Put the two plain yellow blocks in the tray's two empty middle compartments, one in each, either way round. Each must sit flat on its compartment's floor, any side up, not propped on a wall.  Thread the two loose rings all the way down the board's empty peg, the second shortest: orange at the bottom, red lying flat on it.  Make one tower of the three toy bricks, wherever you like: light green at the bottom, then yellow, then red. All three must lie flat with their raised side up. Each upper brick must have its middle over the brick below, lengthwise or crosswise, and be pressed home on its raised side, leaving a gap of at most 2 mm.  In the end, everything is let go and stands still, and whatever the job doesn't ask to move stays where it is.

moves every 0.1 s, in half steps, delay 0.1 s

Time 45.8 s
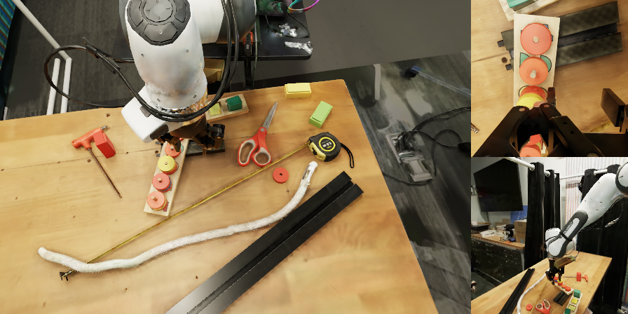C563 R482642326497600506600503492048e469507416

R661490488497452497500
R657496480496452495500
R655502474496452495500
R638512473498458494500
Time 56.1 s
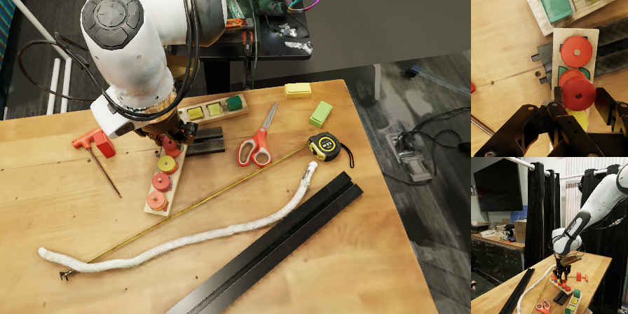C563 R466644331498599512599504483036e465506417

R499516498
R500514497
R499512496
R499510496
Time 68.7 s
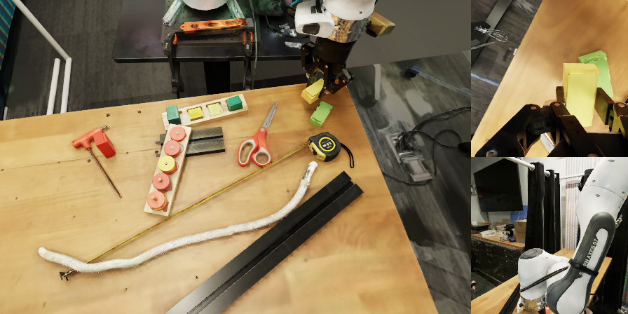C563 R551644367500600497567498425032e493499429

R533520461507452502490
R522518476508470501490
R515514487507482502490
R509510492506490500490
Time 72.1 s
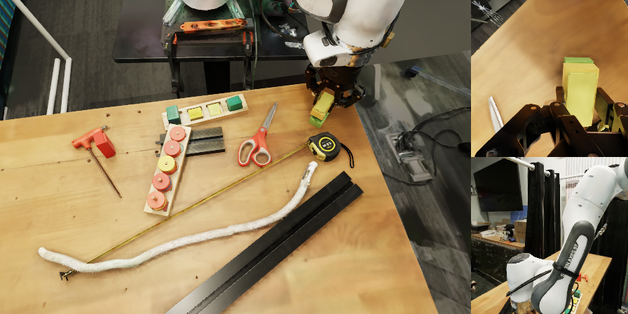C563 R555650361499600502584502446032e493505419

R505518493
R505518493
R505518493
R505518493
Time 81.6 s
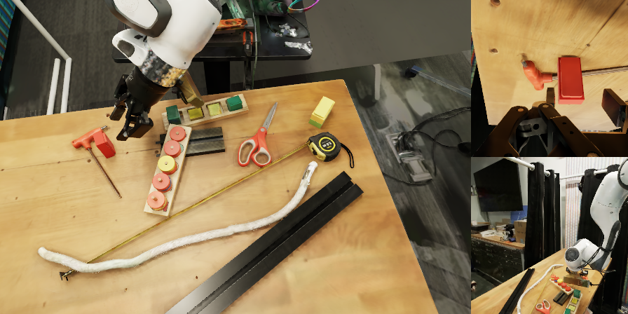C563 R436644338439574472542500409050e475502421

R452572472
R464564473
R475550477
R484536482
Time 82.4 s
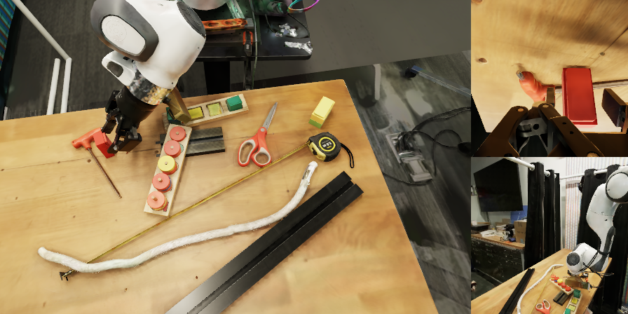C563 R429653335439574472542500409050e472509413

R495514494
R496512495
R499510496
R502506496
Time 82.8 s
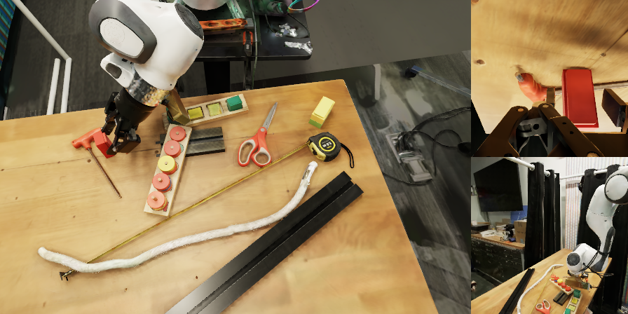C563 R428654335439574472541500409050e472509412

R503500497
R503498497
R503496500
hold
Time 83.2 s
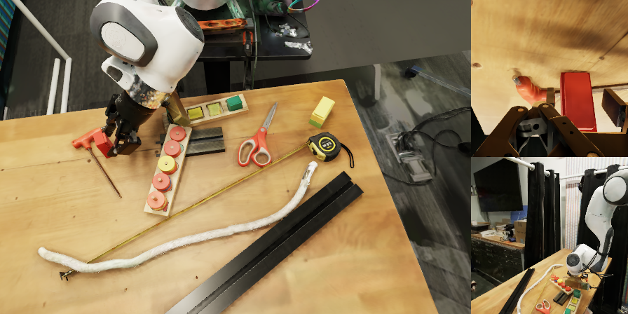C563 R428655334439574472541500409050e472510411

hold
R500498503
R500498503
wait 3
R500498503500502500460
R500498503500502500460
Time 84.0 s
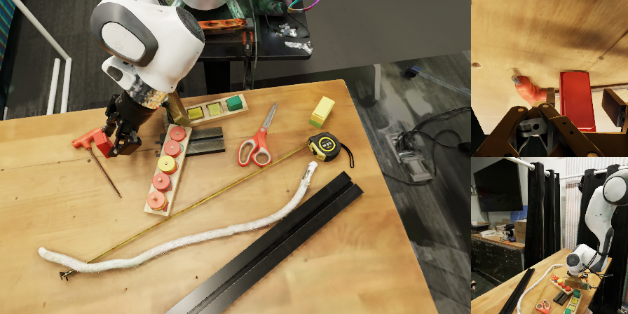C563 R428654334439574472542500409048e472510411

R500498503500502500460
R500498503501502502462
R500498503501502502468
R500498503501502502468
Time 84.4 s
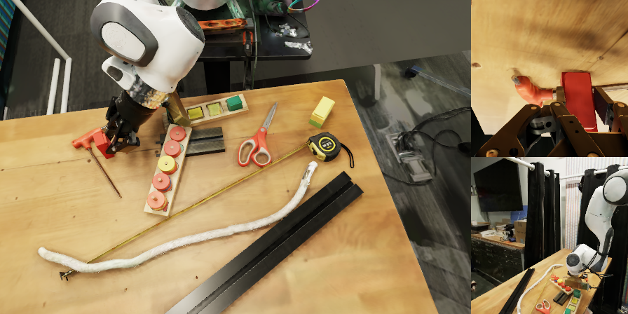C563 R428654334439574472541500409031e472510411

R500498503501502502469
hold
hold
hold
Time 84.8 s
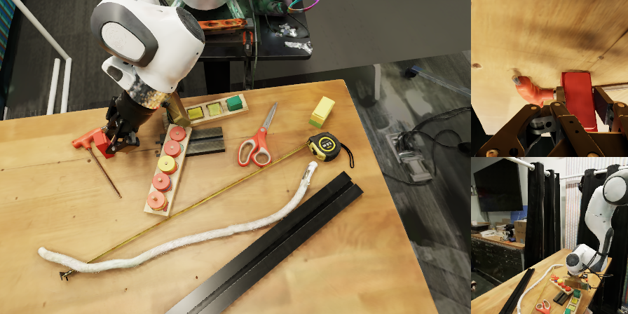C563 R428654334439574473540500409031e472510411

hold
R500488503
R500478503
R508442503503498497490
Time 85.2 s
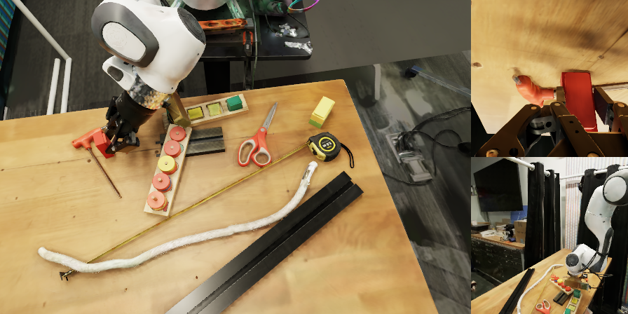C563 R428654334438574473540500408031e473510412

R515408505503496495490
R556394513513492484490
R595396521520488472490
R637424530530484461490
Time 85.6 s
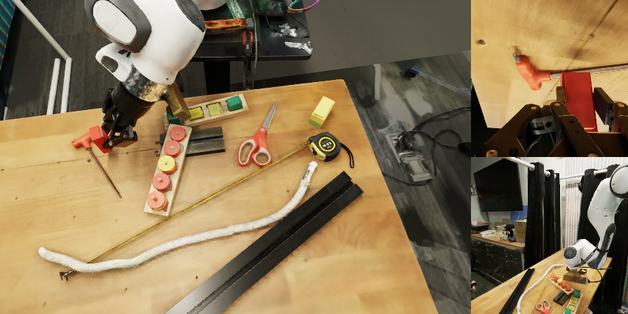C563 R432645333441577476541503409031e473505418

R659452537535480454490
R666476539536478450490
R665490537538478449490
R659494534539478450490
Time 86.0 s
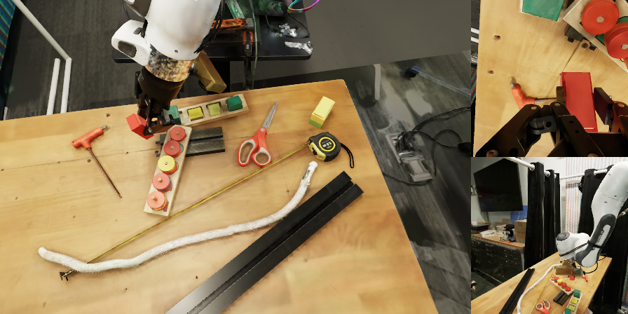C563 R457638338462592489549509413031e475498428

R655494530539478453490
R656494524539478453490
R653492515539480453490
R654492507538480452490
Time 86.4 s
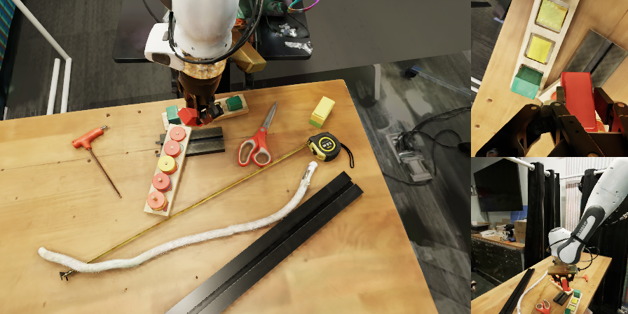C563 R483637346488599507561513422031e477497430

R656498500539482450490
R658504496539482450490
R659508495541482449490
R662510492542484448490
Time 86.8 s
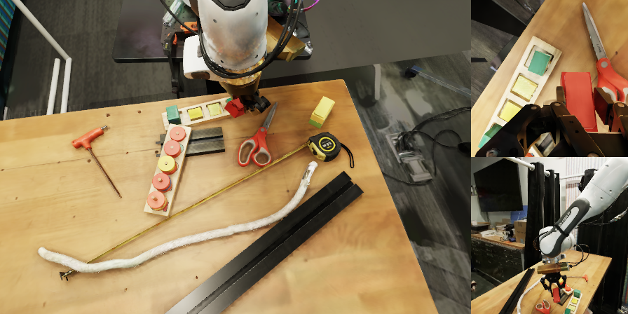C563 R509635352510596527572512432031e479500426

R662510489542484448490
R658510487543486449490
R657510486542488451490
R632510481537490457490
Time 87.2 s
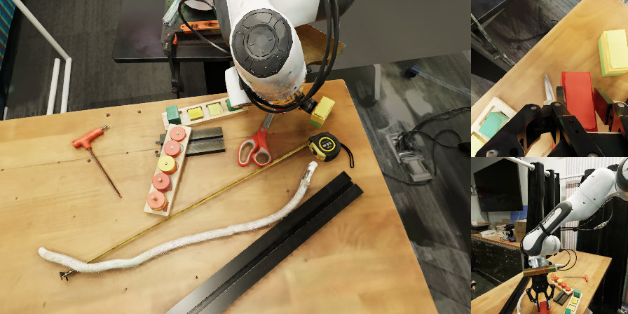C563 R534634356528582549581507442031e479508414

R611512478530492464490
R569512472520498475490e505578435
R540510470514500485490
R516508470508502493490
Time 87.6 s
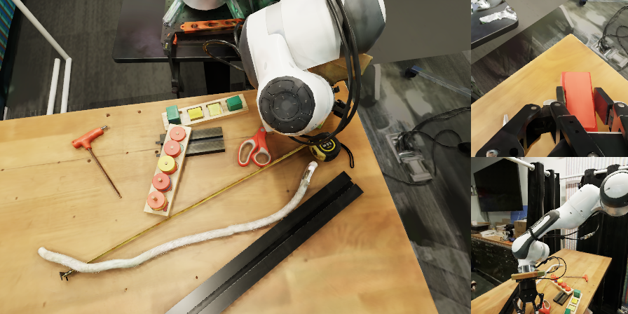C563 R551635358538568562585500447031e479519403

R502506472
R495506473
R493508474
R492510475
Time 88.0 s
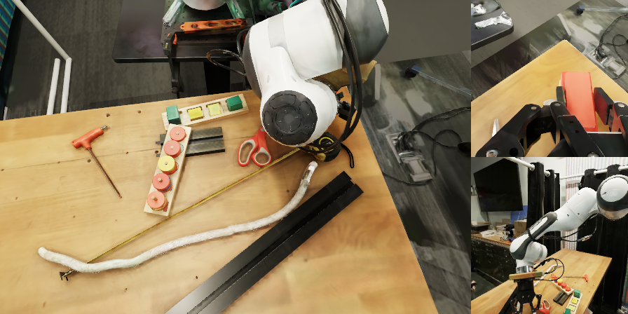C563 R553635357540566564585499448031e479521401

R492510475
R493510480
R497508487
R499504493
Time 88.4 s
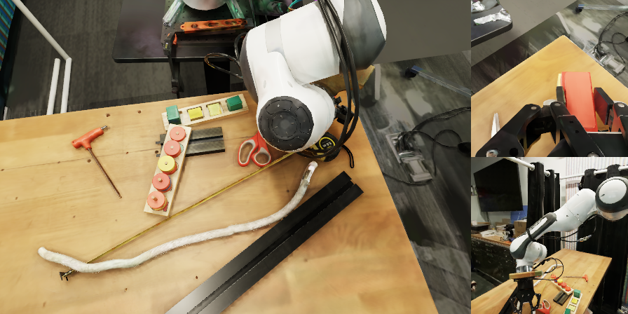C563 R552635355540566563585499447031e479522401

hold
hold
hold
hold
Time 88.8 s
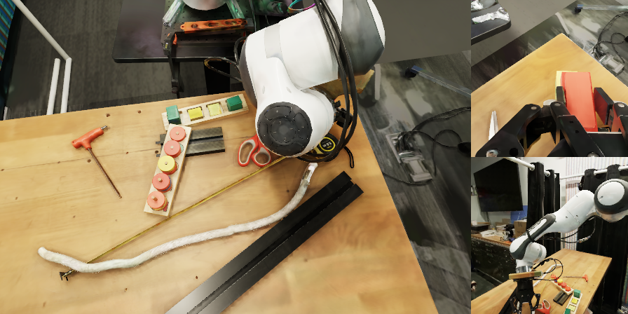C563 R552636354541566564585499447031e479523400

hold
hold
R497500503
R500502506
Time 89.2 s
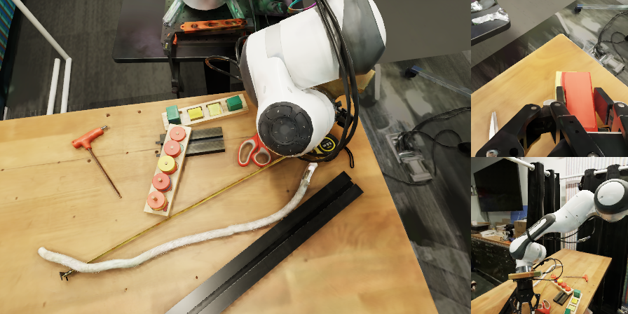C563 R552636354541566564584500446031e480523400

R501506510
R510516521
R516526531
R521534540
R525540542
R522536534
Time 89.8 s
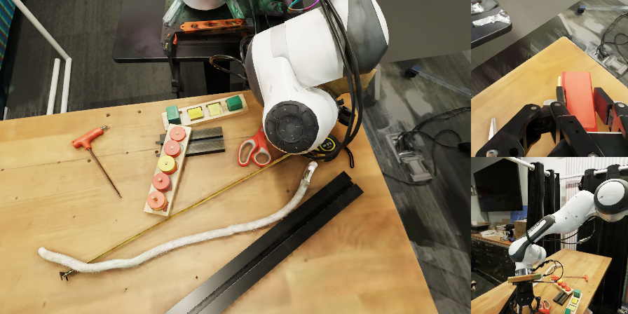C563 R554638357539565565585501447031e481523400

R519530528
R514522517
R511518509497506497490
R510514505497506497490
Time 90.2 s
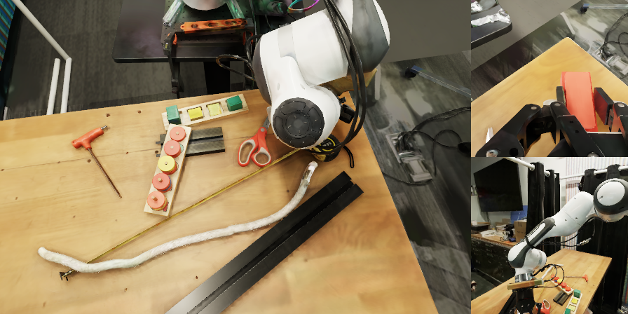C563 R555642361538566565585502448031e482524400

R508512503497504497490
R508510503
R508508503
R508508503
R508508503
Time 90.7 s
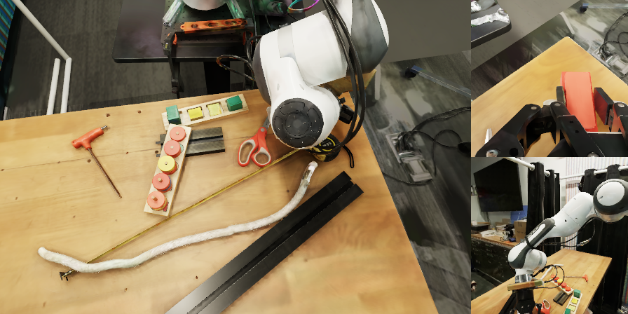C563 R556642361538566565585502447031e482524400

R507506505
R505504503
hold
hold
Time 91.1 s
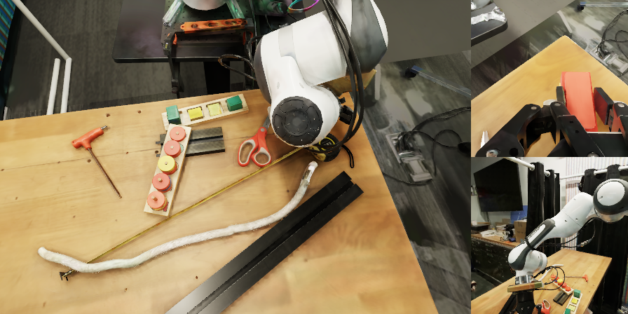C563 R557644361539566564584501446031e482524400

hold
hold
hold
hold
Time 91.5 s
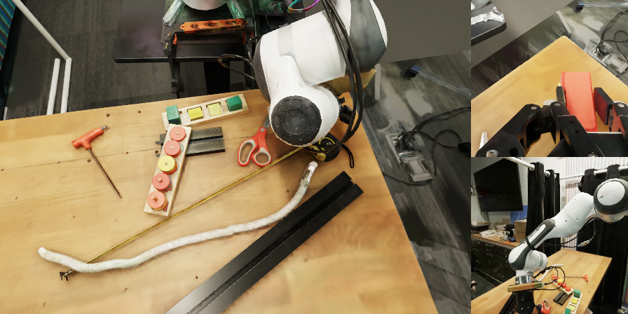C563 R557643361540566563584501446031e481524400

hold
hold
hold
R500502503
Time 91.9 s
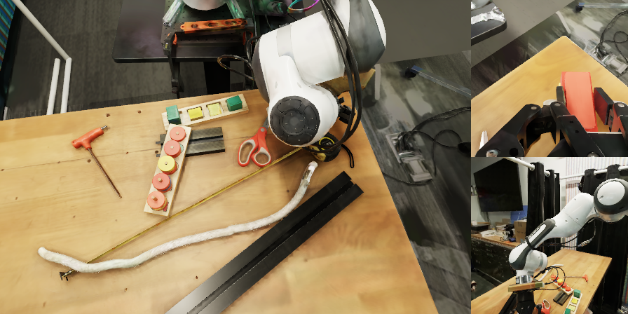C563 R557643361540566563584500446031e481524400

hold
R498504501
R500506500
R500506500
R500508500
R499508498
R500508497
R500508497
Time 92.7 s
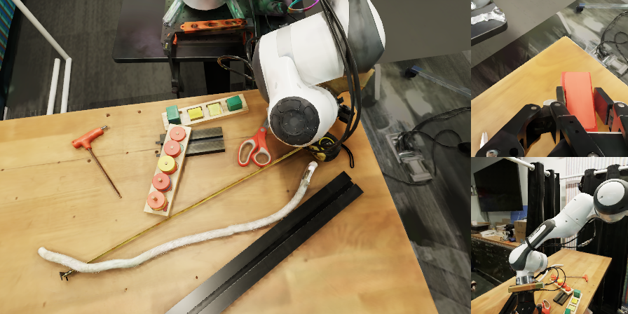C563 R557644362540566564584500446031e481524400

R500508497
R500508497
R499510496
R499510496
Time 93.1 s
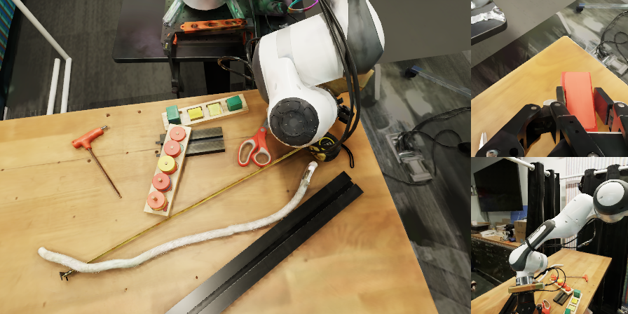C563 R557645362540566564584500446031e481524399

R499508496
R499510496
R499514496
R499516496
R499520496
R499518496
R499518496
R499516496
R499512496
R499512496
R499512496
R499512496
R499512496
R499512496
R499512496
R499512496
R499512496
R499512496
R499512496
R499512496
R499512496
R499512496
R499512498
R499510498
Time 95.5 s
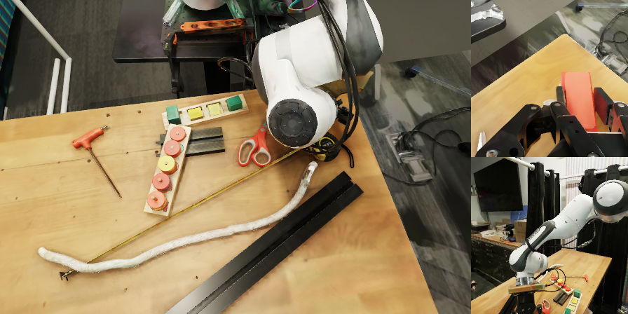C563 R557645362541566563584500446031e481525399

R499506498
hold
hold
R499502498498500501519
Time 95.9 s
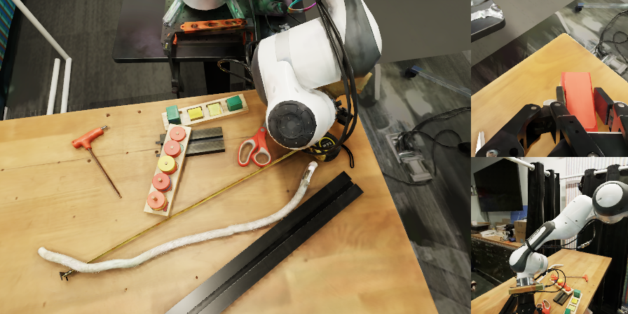C563 R557646362541566563584500446031e481525399

R499502498498500501519
R499502498498500501519
R498498501501498502512
R498490501
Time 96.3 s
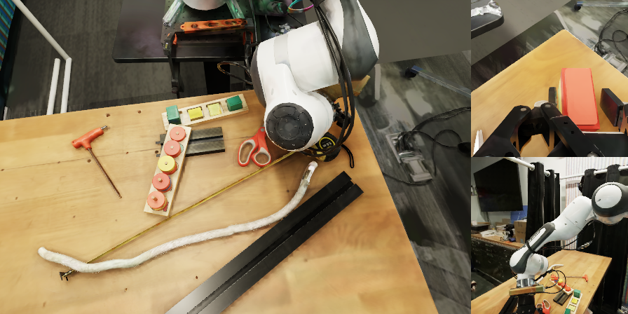C563 R556648362541566563584500445048e481526398

R502484499
R499484498
R497486500
R494488505
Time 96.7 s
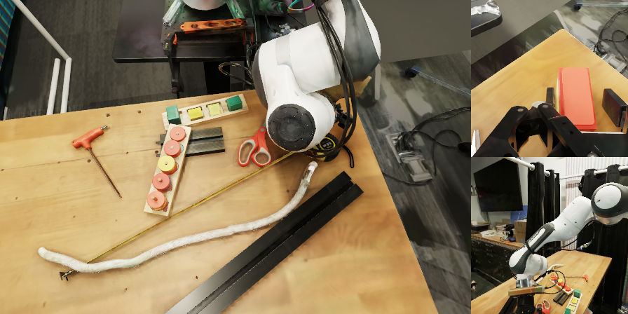C563 R557648361541566563584499446050e481526398

R494490505
R494492505
R494496502
R494490500
